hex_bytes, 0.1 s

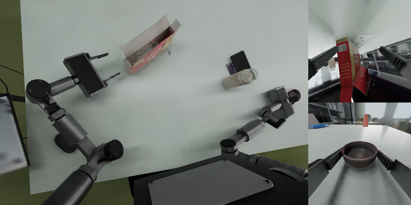R 898 697 117, 91 24 33, 34 0 -94, 67. L -107 658 235, 66 51 55, -52 -23 82, 92. Base. Camera 723, 13 99 9, 99 -13 0

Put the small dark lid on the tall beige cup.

83B8007F1800800800660800800800800800800000800800800
